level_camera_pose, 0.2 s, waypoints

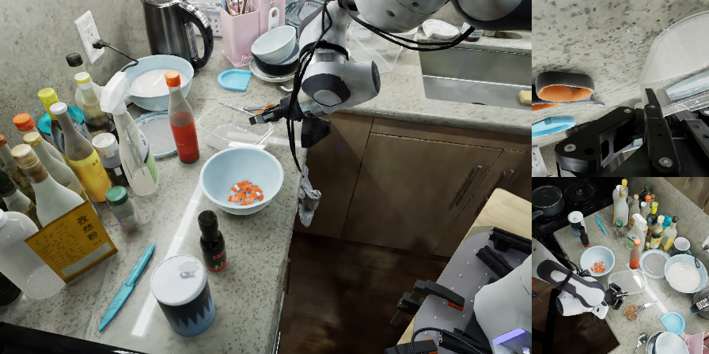R -29 616 765, -76 58 30, -54 -30 -78, 7. Camera 666, 0 74 67, 100 0 0
R493654441424558530446470422007

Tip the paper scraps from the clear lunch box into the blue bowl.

R493655443425558532445472422036
